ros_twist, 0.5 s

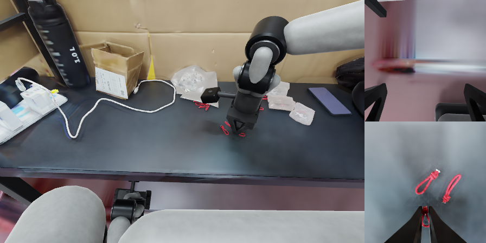R 392 -94 20, 1 0 -100, 90 -44 1, 8. L 359 246 -364, 51 9 -85, -1 -99 -11, 89. Base. Camera 64 62 392, 69 -1 -72, 0 -100 2

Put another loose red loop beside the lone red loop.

right_twist: {linear: {x: -0.002, y: 0.004, z: -0.011}, angular: {x: 0.00, y: 0.00, z: 0.03}}
right_gripper: {position: 0.020}
left_twist: {linear: {x: 0.000, y: 0.000, z: 0.000}, angular: {x: 0.00, y: 0.00, z: 0.00}}
left_gripper: {position: 0.089}
cmd_vel: {linear: {x: 0.000, y: 0.000}, angular: {z: 0.000}}
